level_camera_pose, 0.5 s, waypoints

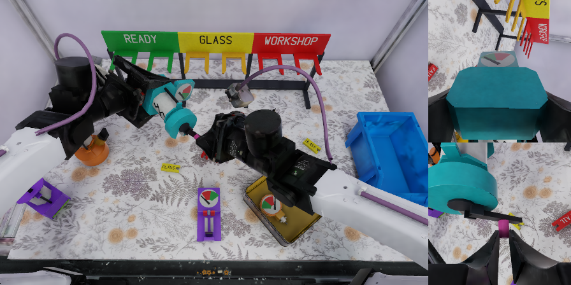R -23 505 300, -68 33 65, 72 47 52, 12. L -127 472 404, 51 42 75, 35 -90 27, 82. Camera 708, 0 87 50, 100 -1 0
R494626325432533565572547552012 L468618351551542575535410527082

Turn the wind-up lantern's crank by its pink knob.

R500615328430532564571546554005 L469619350552545573536411529041
